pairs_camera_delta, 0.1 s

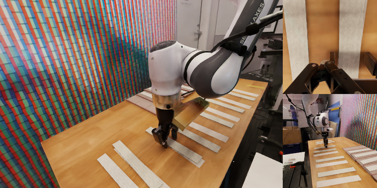R 105 174 510, 15 87 46, -73 41 -54, 49. Camera 396, -9 -90 -43

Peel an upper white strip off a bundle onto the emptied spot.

position x=+2 y=+1 z=+0 rotation rx=+0.3 ry=+0.1 rz=-0.1 grip=-1
